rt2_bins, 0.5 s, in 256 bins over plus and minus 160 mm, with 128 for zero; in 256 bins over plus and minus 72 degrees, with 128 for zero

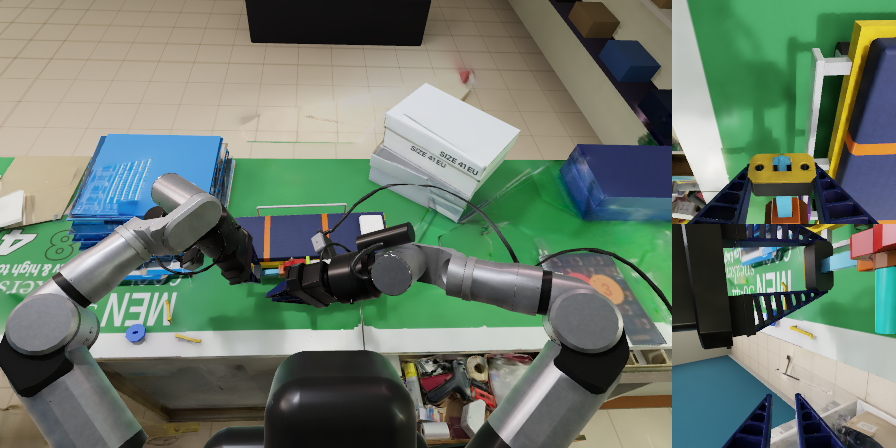R 343 84 199, 16 82 -55, 0 -56 -83, 18. L 434 132 130, 4 -25 -97, 100 5 2, 42. Camera -5 -1 922, 59 -6 -81, -4 -100 4

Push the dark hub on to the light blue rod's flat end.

0 128 128 128 128 128 128 213 129 121 128 128 128 128 255
